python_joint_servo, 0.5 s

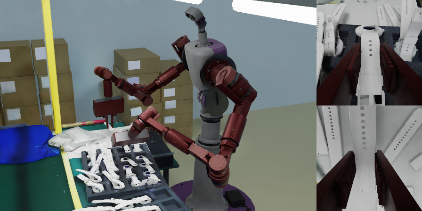R joints 159 -94 -112 -73 19 128 102, 539 -133 64, 0 -2 -100, -96 -26 1, 19. L joints 36 51 -40 -107 -84 61 35, 485 165 89, 12 -76 -65, -99 -15 -1, 19. Base. Camera 644 1736 861, -19 -92 -34, -98 20 0
right.servo_j([2.775, -1.635, -1.950, -1.270, 0.335, 2.230, 1.775])
right.gripper.move(0.019)
left.servo_j([0.633, 0.889, -0.694, -1.861, -1.458, 1.061, 0.612])
left.gripper.move(0.019)
base.move(0.000, 0.000, 0.000)

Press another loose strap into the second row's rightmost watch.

right.servo_j([2.822, -1.708, -1.911, -1.250, 0.257, 2.290, 1.785])
right.gripper.move(0.000)
left.servo_j([0.645, 0.942, -0.667, -1.857, -1.380, 1.028, 0.556])
left.gripper.move(0.000)
